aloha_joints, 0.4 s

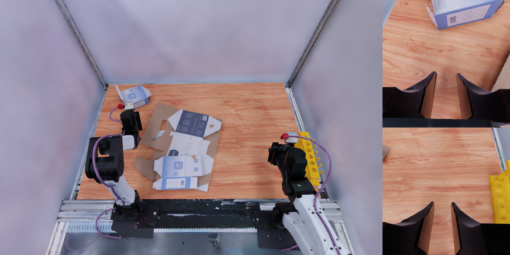R joints 6 36 19 -5 5 2, 273 -292 129, 92 1 -39, 1 -100 1, 30. L joints 7 99 41 30 -14 -1, 431 397 55, 82 34 -46, 33 -94 -10, 36. Camera -146 34 953, 53 5 -85, 6 -100 -2
[0.122, 1.733, 0.721, 0.526, -0.239, -0.012, 0.42, 0.111, 0.630, 0.332, -0.090, 0.090, 0.037, 0.34]

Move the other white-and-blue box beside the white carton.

[0.090, 1.819, 0.799, 0.731, -0.416, 0.043, 0.42, 0.111, 0.630, 0.332, -0.090, 0.090, 0.037, 0.34]
